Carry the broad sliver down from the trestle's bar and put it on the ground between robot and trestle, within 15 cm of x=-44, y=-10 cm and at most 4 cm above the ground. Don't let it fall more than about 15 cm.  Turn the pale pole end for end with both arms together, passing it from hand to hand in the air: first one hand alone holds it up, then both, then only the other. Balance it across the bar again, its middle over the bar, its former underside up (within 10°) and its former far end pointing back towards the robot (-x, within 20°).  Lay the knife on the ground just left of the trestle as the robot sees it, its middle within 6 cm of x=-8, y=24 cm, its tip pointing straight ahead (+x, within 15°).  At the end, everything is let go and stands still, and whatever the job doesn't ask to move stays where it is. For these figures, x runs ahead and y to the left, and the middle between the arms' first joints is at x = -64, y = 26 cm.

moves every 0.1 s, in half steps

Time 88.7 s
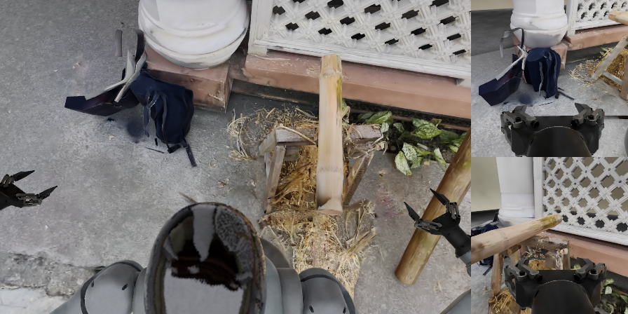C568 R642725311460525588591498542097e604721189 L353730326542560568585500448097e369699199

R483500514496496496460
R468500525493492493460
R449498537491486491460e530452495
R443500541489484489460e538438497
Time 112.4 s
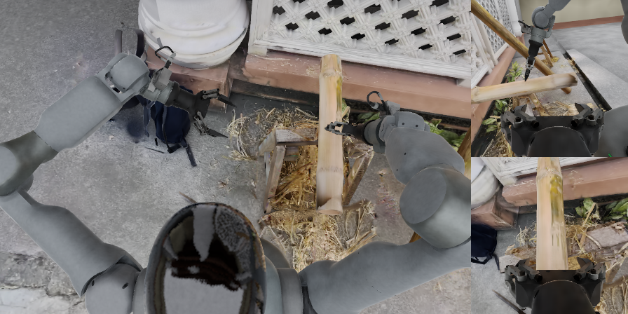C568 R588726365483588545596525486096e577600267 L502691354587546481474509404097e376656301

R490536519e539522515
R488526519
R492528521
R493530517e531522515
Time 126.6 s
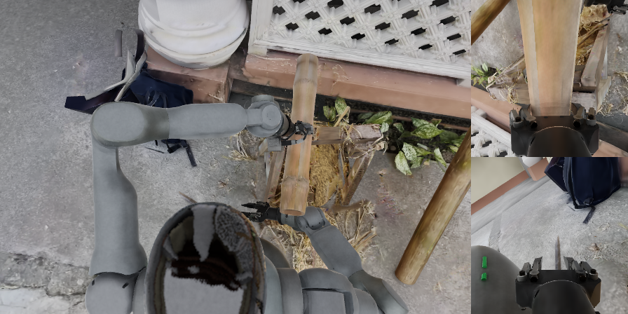C568 R507817319415548522545546576044e606740229 L560734367553581527415550515076e436646327

R477562486484490481500 L499522514506498501490e499534512
R478564484484490481500 L503516510e493540513
R478562484484490479500 L503508510
R483562485482490480500 L503502512
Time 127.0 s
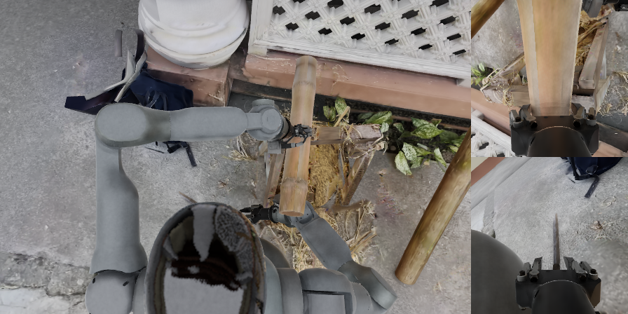C568 R504831316422562509547548574044e602744237 L560737367552581527415550515076e436651328

R485534493491492489500 L501500512
R487530493493494491500 L501502512e495524507
R491538491489494487500 L499504512e493530509
R489534493491494487500 L499506510
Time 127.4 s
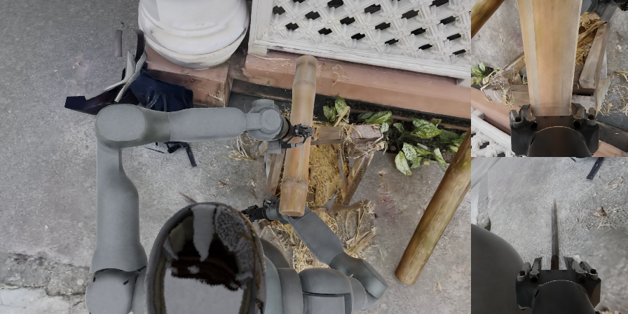C568 R502838314428570501548549573044e599747243 L560737367553581528415550515076e435654329

R491526495493494491500e495500537 L499506510
R493520495493494493500e499496534 L499508510
R500520496495496492500 L499508510
R498518496497498494500 L499508510e497526506
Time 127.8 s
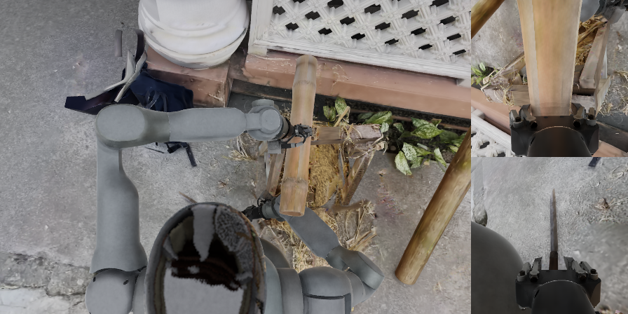C568 R502842313432573496549549572044e598747249 L561738367553580528415550516076e435654329

R498514496497498494500 L499508510e495530507
R498512498498496496500e502494526 L499508508
R496510500498496496500e505492530 L497510508
R502514498495498494500 L497510508
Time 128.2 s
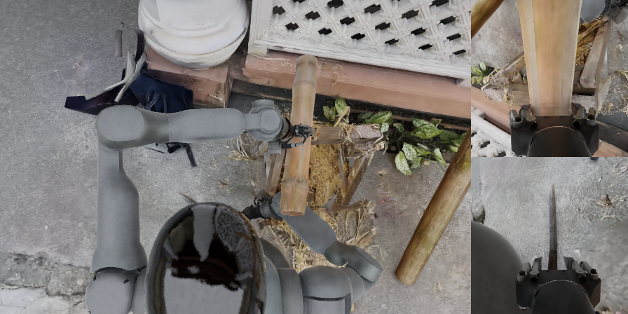C568 R501845313435575493549549572044e598746253 L561738367553580528415551516076e434657330

R502510496 L497510508
R498504500 L497510508e496522504
Re505494510 L497510508e496522504
Re505494510 L497510506
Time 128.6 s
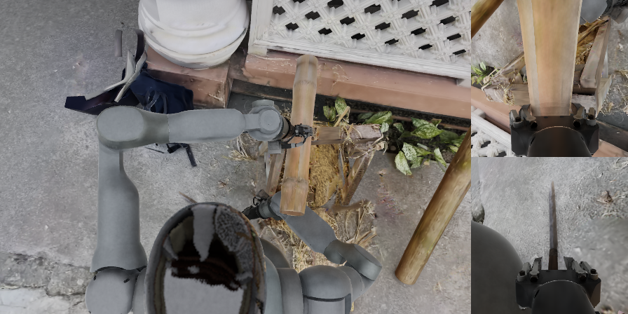C568 R501845312435575492549550571044e597746254 L561738367553580528415551516076e434659330

L495510507
L495510507
L495510507
L495510507
L495510507
L495510507
L495510507
L495510507
L495510507
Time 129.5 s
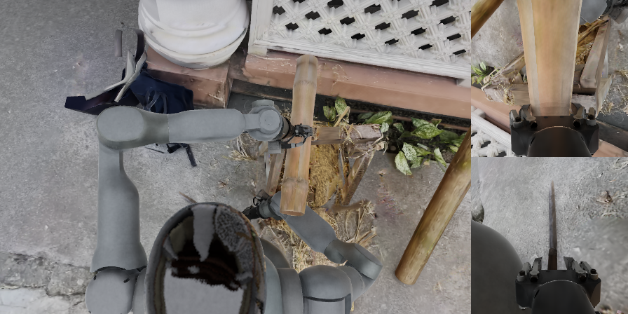C568 R501845312435576492549550571044e598746255 L561738367553580528415551516076e434659330

L495510507
L496508504
L498504504
L498504502500500502520
Re505494510 L498504502500500502520
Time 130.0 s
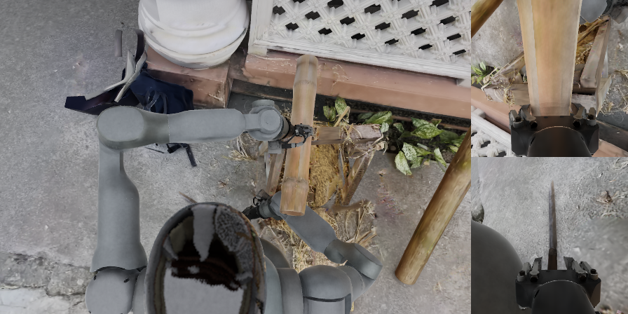C568 R501845312435576492549550571044e598746255 L561737368553580528415551516084e434659330

Re505494510 L498504502500500502518
R504502498 L498506498500500502506
L498506498
L498506498
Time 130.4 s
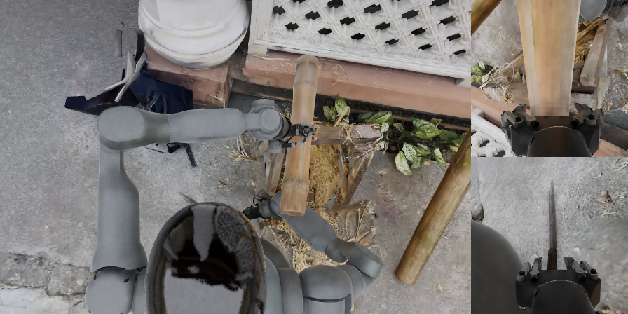C568 R501846312435576492549550571044e598745255 L561738368552580529415550515095e434659330

L500504498
R493518493 L489486491
R489538485500502500500 L479468486
R476546484 L469448485e457488494
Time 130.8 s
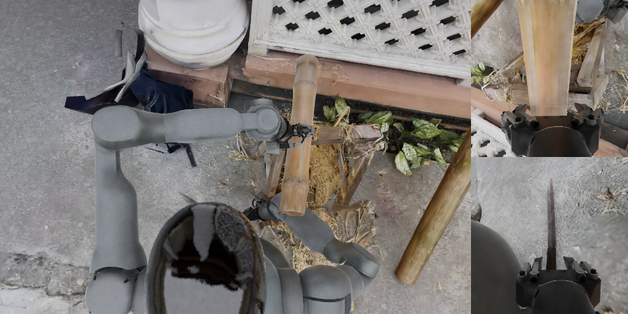C568 R500850311435576493550550571044e597747255 L558734366552581528415550515095e431657330

R469544487 L464442481e453486490
R471530495 L474454484
R480520496e490502519 L474454482
R486516499e496498520 L468452481
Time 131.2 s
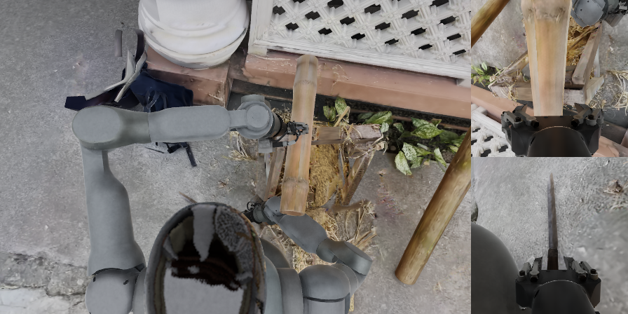C568 R495856310435575493550550571044e592749257 L551724363552581528415550515095e424654328

R490516497 L471450485
R492512497 L481468488
R494504499 L483476489
R496502500 L483476491
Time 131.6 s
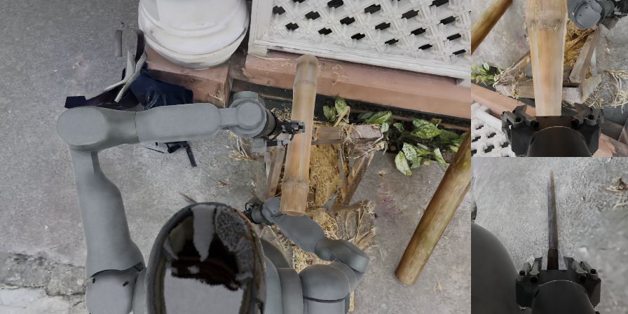C568 R494857310435576493550550571044e591749259 L547718360552580528415550516095e419651326

R496502500e505492516 L485474493
R496502500e508490519 L487480493
R502504498 L490484495
R502504498 L490488497
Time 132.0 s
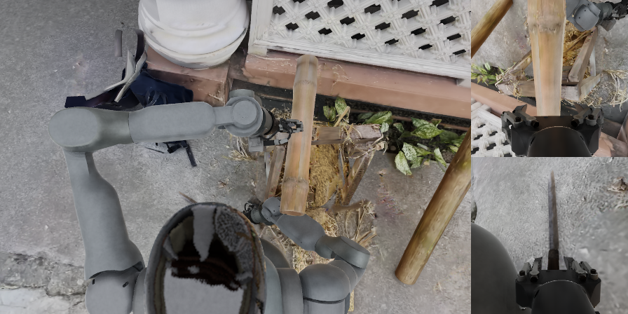C568 R493858309435576493550550571044e592748261 L545714359552580529415550516095e416649325

R500502500 L492488497
L492488497
Re505492516 L494490499
R496504500e506490518 L496494500
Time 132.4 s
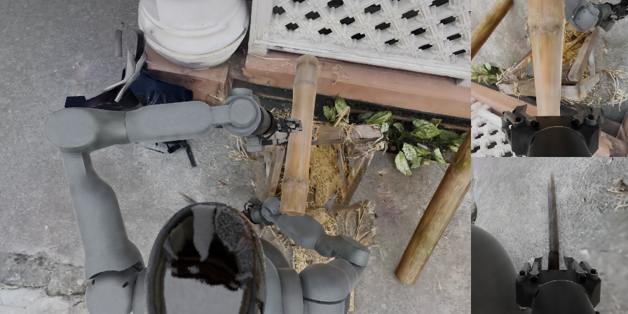C568 R493858310435575493550550571044e592748262 L544712358552580529415550516095e415648324

R500510496
R498506496500500498460
R498504498500500498460
R498500498500500500468
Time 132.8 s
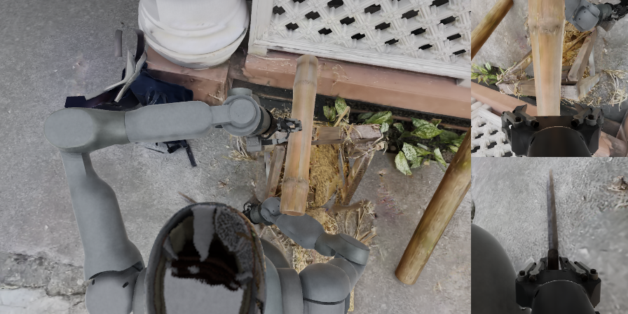C568 R493859310436576493550549571025e592747263 L544712358552580529415550516095e415648324

R498500498500500500476
R498500500500500500476
R498500500500500500476
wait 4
R501486514502508500490
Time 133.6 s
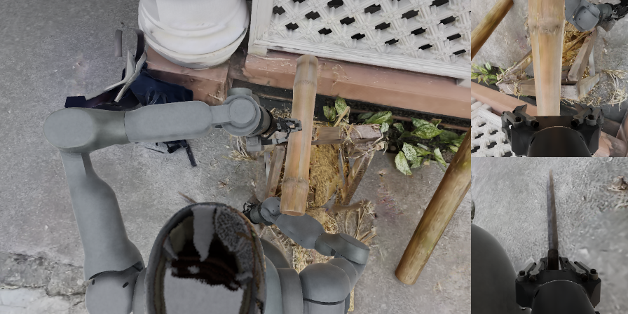C568 R493859310436576494551549571025e592747263 L544712358552580529415550516095e415648324

R505474530504516498490
R508468549508524495490
R508468564510528495490
R508472566510532495490e509500483
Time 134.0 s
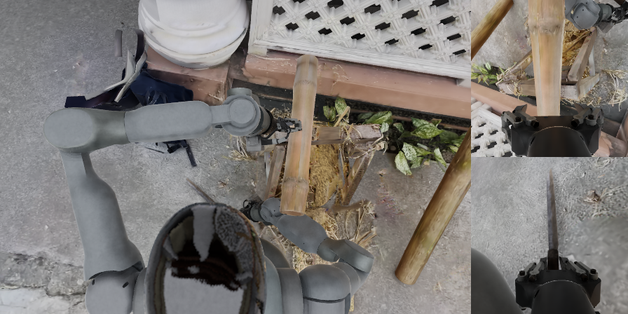C568 R495855320440580509566542562025e594748258 L544712358552580529415550516095e415648324

R510478571510534495490e503500488
R512484567510532495490
R510486565508532495490
R506486570508534495490
